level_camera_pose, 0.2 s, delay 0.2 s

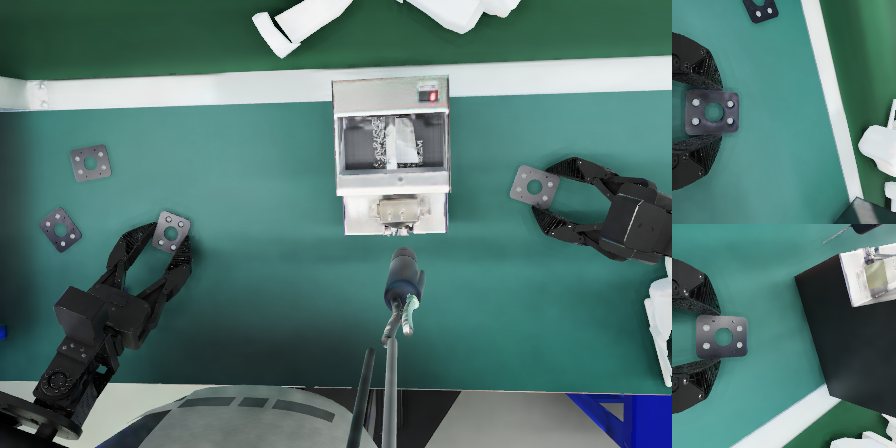R 177 843 -71, -59 78 19, 31 0 95, 44. L -332 842 -139, 25 71 66, 94 -1 -35, 44. Camera 853, -11 98 -14, 99 11 0
R544711232441578519531500595044 L417711215525571566594499465044

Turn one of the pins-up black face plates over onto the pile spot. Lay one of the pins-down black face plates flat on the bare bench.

R545711232441579519531500595033 L421704214535571561588499452033
